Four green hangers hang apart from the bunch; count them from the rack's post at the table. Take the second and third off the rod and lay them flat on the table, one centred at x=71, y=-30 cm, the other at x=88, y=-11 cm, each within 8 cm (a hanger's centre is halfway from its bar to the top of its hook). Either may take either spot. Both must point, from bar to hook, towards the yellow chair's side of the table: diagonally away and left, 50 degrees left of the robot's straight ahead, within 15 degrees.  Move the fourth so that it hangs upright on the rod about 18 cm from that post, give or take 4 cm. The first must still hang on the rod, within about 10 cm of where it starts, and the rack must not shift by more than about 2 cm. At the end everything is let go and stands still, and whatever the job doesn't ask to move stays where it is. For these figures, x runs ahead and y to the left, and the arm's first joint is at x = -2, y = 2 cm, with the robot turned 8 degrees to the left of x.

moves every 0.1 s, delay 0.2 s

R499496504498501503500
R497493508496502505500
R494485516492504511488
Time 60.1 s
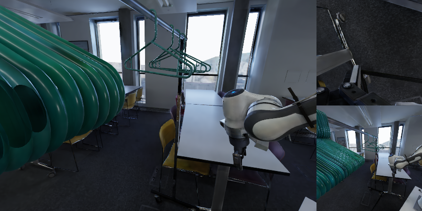C517 R596609381532595507441526424087e656495303

R491479522489506516488
R489472529485508520482
R488468533483508522491
R487466535481508523485
R486466535480508523493
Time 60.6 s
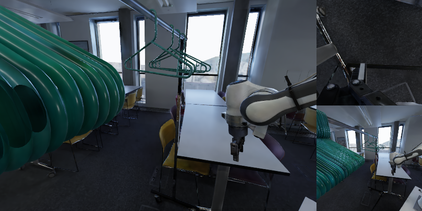C517 R593602388512599494432504427066e657495306

R484466536480508523488
R484466536480508523494
R483466537480508523490
R483466537480508523495
R483465538480507523491
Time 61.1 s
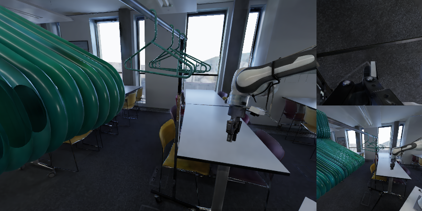C517 R588589401479594472428466440052e655494316

R484465539481507524495
R484465540481507524493
R485465541481507524500
R485465541481507524495
R485465542482507524500
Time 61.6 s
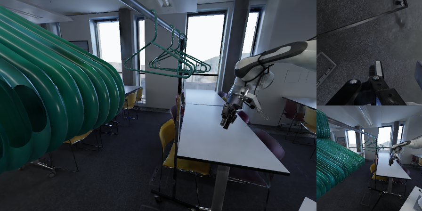C517 R583576413448574457437433460039e650496331

R486465542482507524500
R487465542482507525500
R488465542482507525500
R489465542482507524500
R489464541482507524500
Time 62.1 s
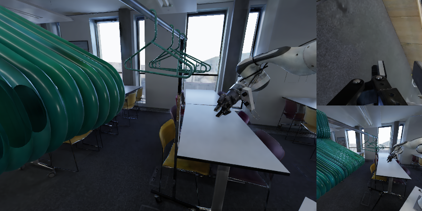C517 R577562427424542451460410485037e646502347

R489463540481507523500
R489463540481507523495
R489463539481507524495
R490462539481507524500
R491462538481507524500
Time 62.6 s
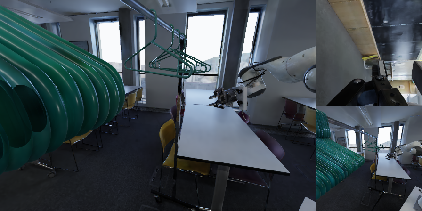C517 R572549442410506457489401509031e645509359

R492463537481506524500
R493464535482506523500
R495469531484505521500
R497473527487504518500
R499478521490502514500
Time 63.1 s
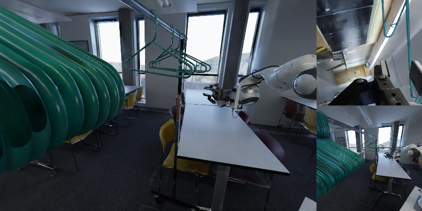C517 R567537456409471470521407529031e644514366

R501483516492501510500
R503488511494500507500
R504491507496500504500
R504494505497500503500
R504495505497500502500
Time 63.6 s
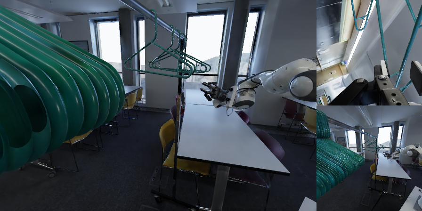C517 R566532460413458475532412536031e644516368

R503495504497499502500
R503495504497499502500
R502497503
R502498502
hold
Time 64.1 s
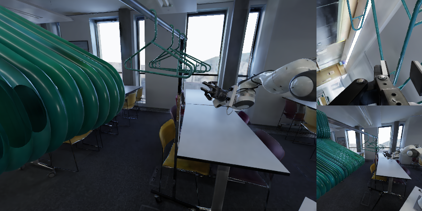C517 R567531461413456476533413538031e644516369

hold
hold
hold
hold
hold
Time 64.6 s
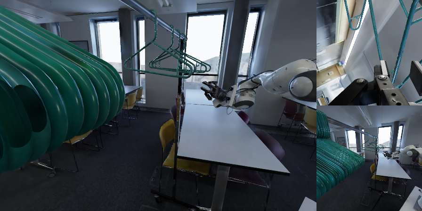C517 R567531462413456476533414538031e644517369

R495493498
R490485498
R480472495
R471463493500502499500
R461458491500503498500
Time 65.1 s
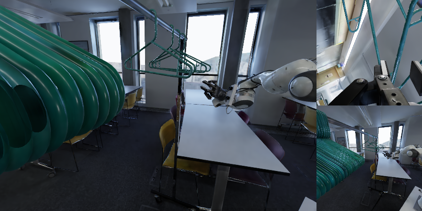C517 R565528461415454475534414539031e644516368

R456456489500503498500
R457462488500503497500
R461469490499503497500
R469480493499504497500
R477487496499504498500
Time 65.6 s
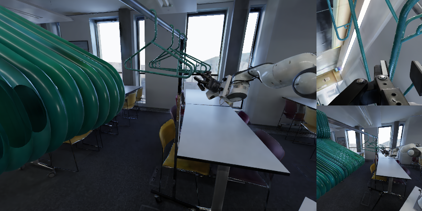C517 R551513457415454474535414538031e641513365

R482492497499503498500
R484494498499503498500
R488496499499503498500
R491497500499503498500
R494498501499503497468
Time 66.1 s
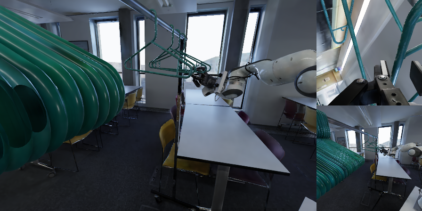C517 R545509455415454474535414538031e639512363

R495499501499504497468
R496499501499504497471
R496499500499503497481
R497492498500503498490
R498486498500502498491
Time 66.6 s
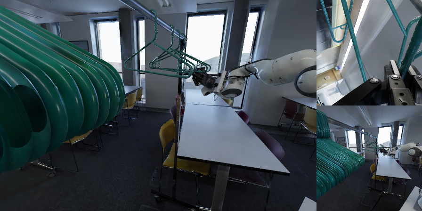C517 R544508456415454475535414538009e639512362

R499479497500501499491
R501473498
R501475499
R501478500
R500487501
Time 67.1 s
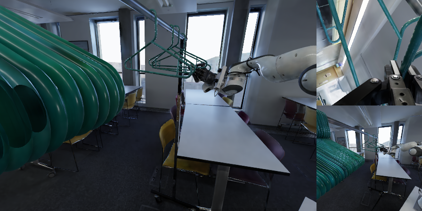C517 R543501455414456476534414538009e639510360

R500494502
R499499502
hold
hold
hold
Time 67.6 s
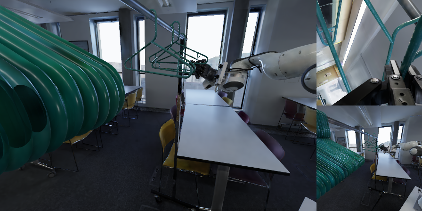C517 R543498455414455477534414538009e640509358

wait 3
R508500495
R516500489
R532501476
R546501462500500499491
R554508454501501497491
R557515449502503495491
R557531445504505490491
